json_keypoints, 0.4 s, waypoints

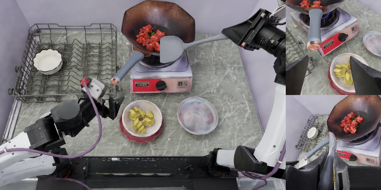R 290 -244 495, 84 51 -20, 34 -78 -52, 12. L 190 97 301, 80 -59 -10, -59 -81 0, 74. Camera -179 23 956, 48 -4 -87, -1 -100 4
{"right": {"points": [189.7, -304.6, 519.7, 284.8, -231.2, 503.9, 295.9, -256.4, 486.9]}, "left": {"points": [94.1, 167.4, 312.8, 162.6, 59.0, 301.3, 218.0, 134.3, 301.5]}}

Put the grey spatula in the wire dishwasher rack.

{"right": {"points": [183.7, -294.1, 456.1, 256.2, -208.2, 413.0, 263.8, -222.7, 401.5]}, "left": {"points": [96.3, 138.4, 280.2, 144.0, 21.3, 255.0, 212.7, 85.3, 263.7]}}
